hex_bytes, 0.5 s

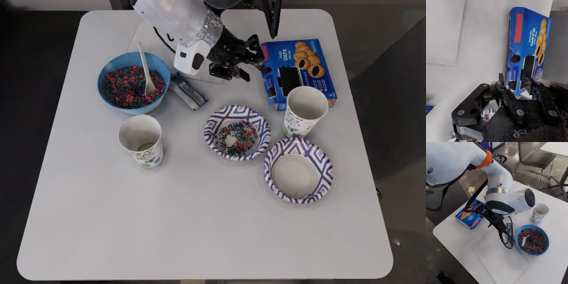R 98 598 496, 65 75 8, 75 -66 6, 43. Camera 669, 0 89 45, 100 0 0

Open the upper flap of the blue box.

8027D986D7DB7FD7F7831
